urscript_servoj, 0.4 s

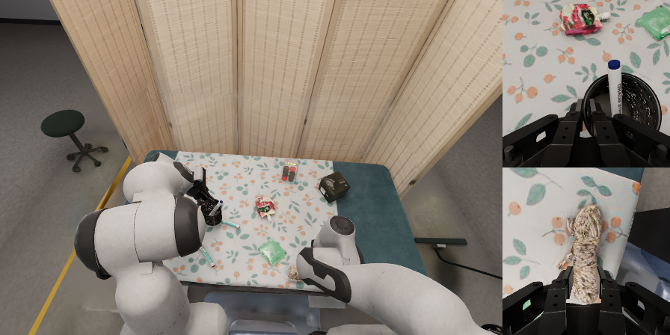R joints 5 -26 15 -176 13 149 39, 278 -173 110, 0 0 -100, -98 -22 0, 28. L joints 11 7 2 -134 -44 131 80, 503 278 145, 11 -51 -85, -98 -20 -1, 7. Camera -64 79 1068, 64 3 -77, 8 -100 3
servoj([0.0840, -0.4568, 0.2594, -3.0631, 0.2318, 2.6039, 0.6797]) # right
rq_move(172) # right
servoj([0.1994, 0.1258, 0.0411, -2.3462, -0.7653, 2.2910, 1.3975]) # left
rq_move(235) # left

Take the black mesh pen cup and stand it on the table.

servoj([0.0354, -0.4656, 0.3271, -3.0631, 0.2900, 2.5985, 0.6391]) # right
rq_move(171) # right
servoj([0.3345, 0.2772, 0.1421, -2.1200, -0.6256, 2.0767, 1.5701]) # left
rq_move(254) # left
